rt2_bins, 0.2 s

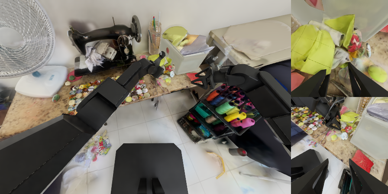R 558 -240 97, 44 61 -66, 81 -58 0, 54. L 687 -69 22, 46 -54 -71, -75 -66 1, 43. Base. Camera 217 24 500, 50 0 -87, 0 -100 0

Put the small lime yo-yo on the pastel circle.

0 126 133 131 127 129 141 129 128 128 125 128 128 128 143 128 128 128
